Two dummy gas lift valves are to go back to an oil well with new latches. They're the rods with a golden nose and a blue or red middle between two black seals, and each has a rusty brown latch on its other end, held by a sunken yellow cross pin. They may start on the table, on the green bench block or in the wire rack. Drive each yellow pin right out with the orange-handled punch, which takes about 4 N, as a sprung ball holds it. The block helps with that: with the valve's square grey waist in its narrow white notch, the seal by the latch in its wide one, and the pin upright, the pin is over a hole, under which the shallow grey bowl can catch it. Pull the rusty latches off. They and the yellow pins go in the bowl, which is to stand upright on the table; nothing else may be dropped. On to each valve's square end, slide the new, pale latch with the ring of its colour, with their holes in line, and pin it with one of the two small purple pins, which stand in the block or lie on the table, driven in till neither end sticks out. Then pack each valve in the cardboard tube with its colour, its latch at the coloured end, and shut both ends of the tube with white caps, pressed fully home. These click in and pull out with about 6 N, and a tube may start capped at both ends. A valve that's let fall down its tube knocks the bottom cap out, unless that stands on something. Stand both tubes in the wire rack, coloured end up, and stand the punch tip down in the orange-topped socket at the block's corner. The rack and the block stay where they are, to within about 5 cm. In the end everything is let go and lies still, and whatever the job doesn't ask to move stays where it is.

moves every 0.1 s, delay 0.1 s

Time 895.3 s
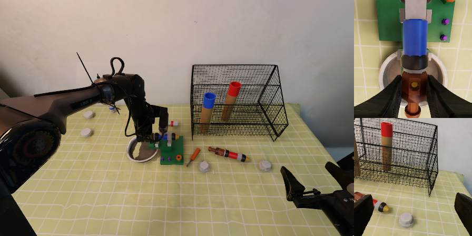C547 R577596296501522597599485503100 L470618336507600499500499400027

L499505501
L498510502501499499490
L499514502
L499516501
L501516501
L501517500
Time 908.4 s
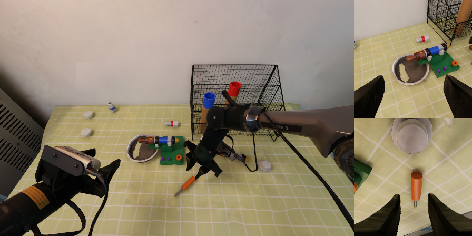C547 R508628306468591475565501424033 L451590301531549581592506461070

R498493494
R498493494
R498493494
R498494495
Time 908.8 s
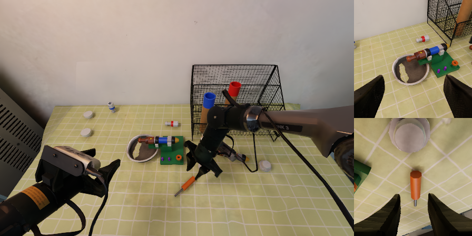C547 R508628305468591474564501423033 L451590301531549581592506461070

R499496496
R499498498
hold
hold
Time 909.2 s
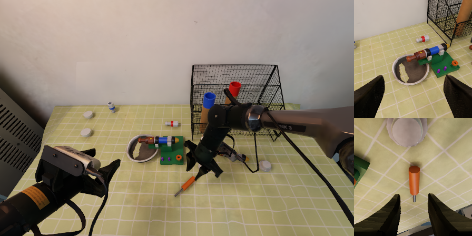C547 R508626304467591473564500423033 L451590301531549581592506461070

hold
R494512495
R488523490
R486531489
R486534490
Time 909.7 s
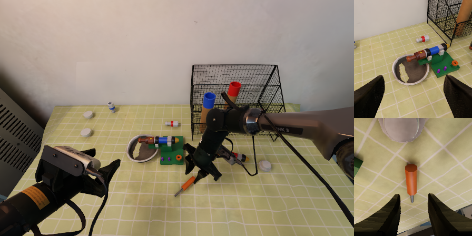C547 R506629302467590472564499423033 L451590301531549581592506461070

R489529495
R491523497
R495515500501499501491
R497509501501498500491
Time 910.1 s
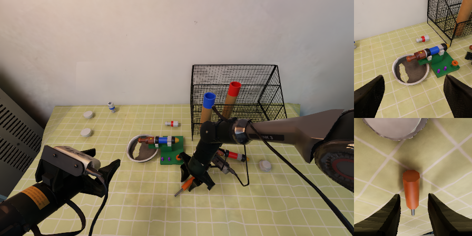C547 R503637299467590472563499422031 L451590301531549581592506461070

R499506501501498500495
R499505502
R499505502
R499505502
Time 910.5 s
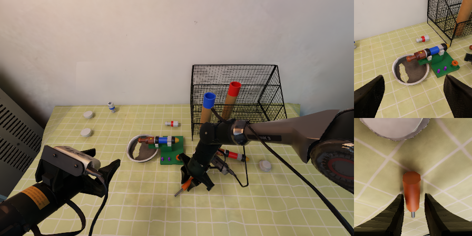C547 R503638299467590472564499423024 L451590301531549581592506461070

R499504502501499500476
R499502502501500500476
R499501502501500500484
R499501502501500500484
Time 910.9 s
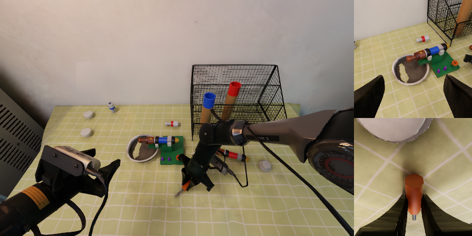C547 R503639299467590472564499423016 L451590301531549581592506461070

R499501501501500500484
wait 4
R500487501502499500490
R499473502504498500490
R493469512517489501490
R488469522529482501490
R482471529537476502490
R477470536541475504490
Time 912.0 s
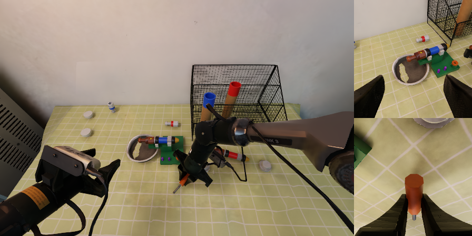C547 R500632302470594486574513434016 L451590301531549581592506461070

R471465538541474505490
R467461539542473506490
R463456538542472506490
R460453537542471506490
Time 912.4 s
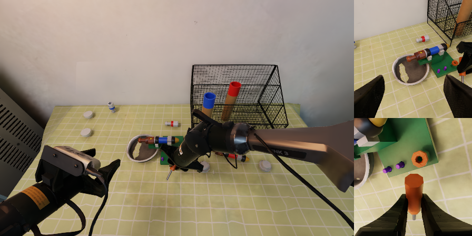C547 R491625313466592518588538471016 L451590301531549581592506461070

R457451534541471506490
R455449531541470507490
R456451528540469507490
R458454525539468506490
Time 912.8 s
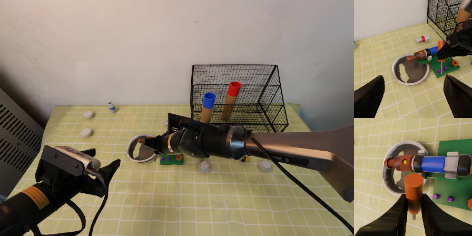C547 R477612324451576542587545519016 L451590301531549581592506461070

R462462522538467504490
R466466519537466503490
R480475519536465502490
R490483517534464500490
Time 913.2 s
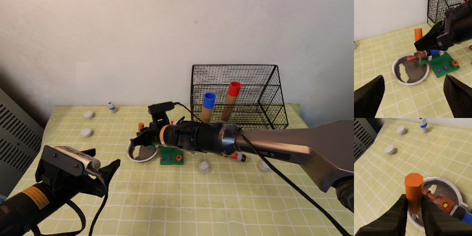C547 R464603330430555546568532566016 L451590301531549581592506461070

R506493515528466499490
R518500513524468498490
R523501510517476499490
R523500507512482500490
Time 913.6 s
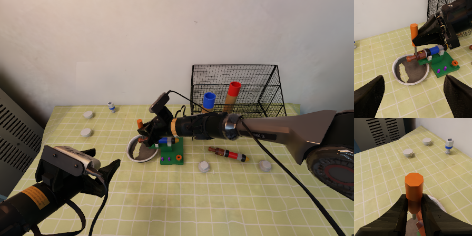C547 R466604335416545530537508592016 L451590301531549581592506461070

R515496505507491501490
R508495503504496501490
R504495502
R503496502
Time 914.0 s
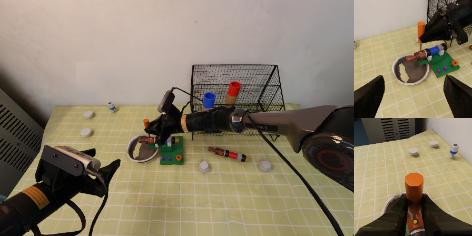C547 R470604336413543523526501596016 L451590301531549581592506461070

R503496502
R503496502
R502496501
R502496501
R502496502
R502496502
R501496501
R500497500
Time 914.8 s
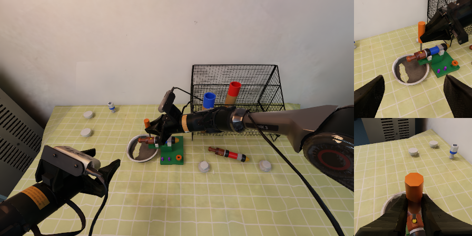C547 R470604337413543523526501596016 L451590301531549581592506461070

hold
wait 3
R499504499500500499490
R498508498500500498490
R498507498
